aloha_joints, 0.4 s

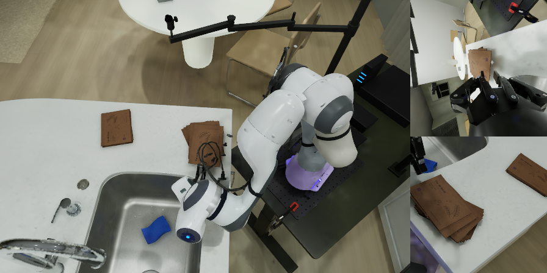R joints -17 17 14 -119 -45 86 60, 390 -206 54, -60 -63 -49, 34 36 -87, 32. Camera 681 196 1039, -33 -44 -84, -81 59 1
[-0.304, 0.289, 0.252, -2.084, -0.782, 1.502, 1.048, 0.37]

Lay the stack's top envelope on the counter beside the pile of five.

[-0.332, 0.277, 0.226, -2.168, -0.814, 1.588, 1.069, 0.36]
